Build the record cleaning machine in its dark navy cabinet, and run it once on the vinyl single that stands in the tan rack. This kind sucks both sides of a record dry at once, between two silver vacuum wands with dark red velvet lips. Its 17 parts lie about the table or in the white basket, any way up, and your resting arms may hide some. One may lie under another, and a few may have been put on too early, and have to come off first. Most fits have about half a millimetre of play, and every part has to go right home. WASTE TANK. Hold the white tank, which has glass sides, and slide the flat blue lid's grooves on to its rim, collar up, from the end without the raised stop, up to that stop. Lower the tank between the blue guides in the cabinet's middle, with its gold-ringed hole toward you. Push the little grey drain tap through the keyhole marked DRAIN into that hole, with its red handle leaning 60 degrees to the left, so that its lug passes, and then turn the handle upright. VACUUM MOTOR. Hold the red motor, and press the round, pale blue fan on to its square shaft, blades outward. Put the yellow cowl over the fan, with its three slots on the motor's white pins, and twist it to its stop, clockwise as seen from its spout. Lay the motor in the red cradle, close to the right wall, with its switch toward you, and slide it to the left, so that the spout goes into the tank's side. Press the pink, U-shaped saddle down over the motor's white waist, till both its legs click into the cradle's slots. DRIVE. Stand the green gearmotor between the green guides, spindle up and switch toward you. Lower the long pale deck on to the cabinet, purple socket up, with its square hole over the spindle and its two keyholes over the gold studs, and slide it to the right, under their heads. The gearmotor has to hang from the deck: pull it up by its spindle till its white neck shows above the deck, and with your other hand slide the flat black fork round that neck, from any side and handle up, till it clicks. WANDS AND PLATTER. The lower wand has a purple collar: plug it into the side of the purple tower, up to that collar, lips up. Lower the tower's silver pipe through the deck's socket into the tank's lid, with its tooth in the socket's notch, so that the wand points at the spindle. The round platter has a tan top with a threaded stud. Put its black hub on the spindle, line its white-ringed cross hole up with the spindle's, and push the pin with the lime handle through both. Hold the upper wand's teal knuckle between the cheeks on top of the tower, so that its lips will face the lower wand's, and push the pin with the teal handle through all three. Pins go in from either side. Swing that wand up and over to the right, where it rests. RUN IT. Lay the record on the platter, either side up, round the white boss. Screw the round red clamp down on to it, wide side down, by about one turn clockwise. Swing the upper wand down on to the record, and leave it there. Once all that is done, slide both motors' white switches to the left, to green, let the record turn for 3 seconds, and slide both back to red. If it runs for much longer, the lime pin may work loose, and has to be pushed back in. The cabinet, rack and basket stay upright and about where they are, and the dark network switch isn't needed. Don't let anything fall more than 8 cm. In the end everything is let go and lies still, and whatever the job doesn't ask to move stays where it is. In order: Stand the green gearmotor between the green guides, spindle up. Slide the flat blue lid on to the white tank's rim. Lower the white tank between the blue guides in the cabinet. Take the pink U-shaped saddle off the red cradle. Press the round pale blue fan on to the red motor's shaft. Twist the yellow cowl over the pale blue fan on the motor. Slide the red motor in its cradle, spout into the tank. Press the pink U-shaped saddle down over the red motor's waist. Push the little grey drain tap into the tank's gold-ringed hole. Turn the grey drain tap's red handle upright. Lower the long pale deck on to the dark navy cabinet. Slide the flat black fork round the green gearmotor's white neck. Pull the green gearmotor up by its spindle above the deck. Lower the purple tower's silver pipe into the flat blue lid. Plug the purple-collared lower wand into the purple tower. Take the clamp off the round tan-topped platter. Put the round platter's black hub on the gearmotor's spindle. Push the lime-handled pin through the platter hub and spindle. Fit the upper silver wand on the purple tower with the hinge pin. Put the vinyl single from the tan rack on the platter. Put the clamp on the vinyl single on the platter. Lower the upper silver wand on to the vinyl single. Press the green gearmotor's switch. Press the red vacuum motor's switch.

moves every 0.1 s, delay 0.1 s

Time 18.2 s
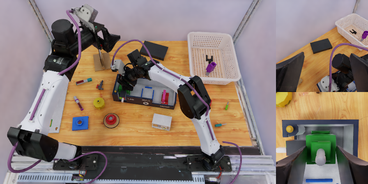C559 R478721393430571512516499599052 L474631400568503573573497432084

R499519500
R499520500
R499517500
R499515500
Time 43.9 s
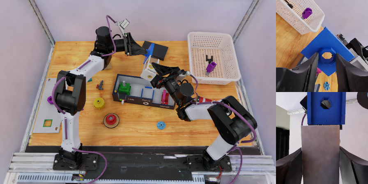C559 R513674389448480583465594500057 L509673411599501516512427432032

L501489495
L501491497
L501496498
hold
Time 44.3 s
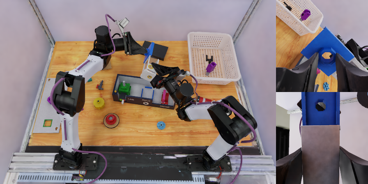C559 R513674388448480583465594500057 L509671410599500516511429431032

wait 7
L500500499
L500500498
L499500497500501501490
L499499497
L499499497
L499499497
L499499497
L499499497
L499499497
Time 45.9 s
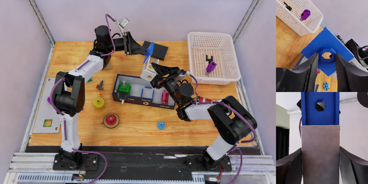C559 R513674388447480583465594500057 L509670410599500516511429431032

L500499497
L500499497
L500500498
L500500498
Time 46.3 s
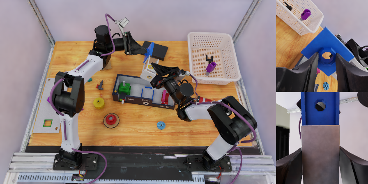C559 R513673388447480582465594500057 L509670410599501516512429431032

L500500498
L500500498
L500500498
L500500498
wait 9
L497499500498500499490
L494498501
L494499501498500498490
R501501502 L495500502498500497490
R502501502 L497500502499500497490
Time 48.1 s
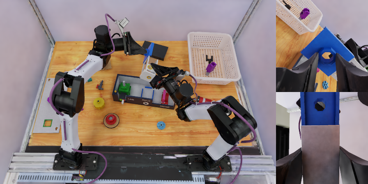C559 R512673387447480582464593500057 L508670409599500515511428431032

R502501502 L499501502
R502502503 L500501502500501499490
R502503503 L502502502501501500490
R502503503 L502502502501500501490
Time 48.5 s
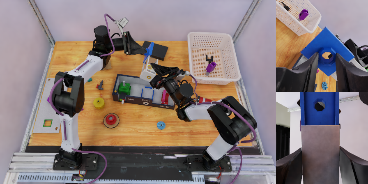C559 R512673387447479582464593501057 L508669409599499515510428431032

R501503502 L502501503502499503490
R501503502 L502500503502499504490
R502502502 L502498504502498504490
R502500502 L501496504502498503490
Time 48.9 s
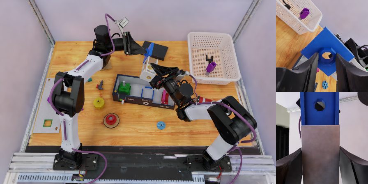C559 R512674387446480582465594500057 L508670409599501515511428431032

R502500502 L500495504501497502490
R502499501 L498495505
R502499501 L497495506500497500490
R502499502 L497496506500498499490
